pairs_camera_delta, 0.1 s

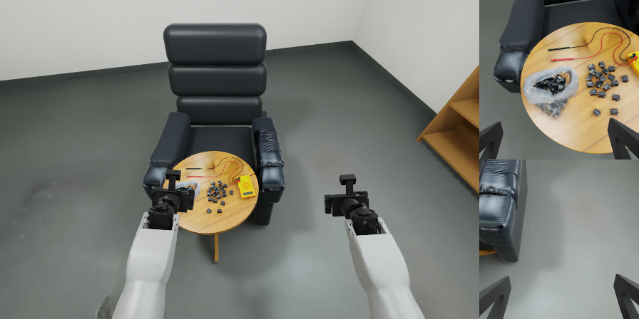R 359 131 843, 11 -22 97, 99 -10 -13, 89. L -222 117 842, -5 -21 98, 99 11 8, 89. Base. Camera 1022, 0 -63 -78

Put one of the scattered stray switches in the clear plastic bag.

L: position x=+0 y=+0 z=+0 | base forward=+10 left=-2 turn_left=-0.5
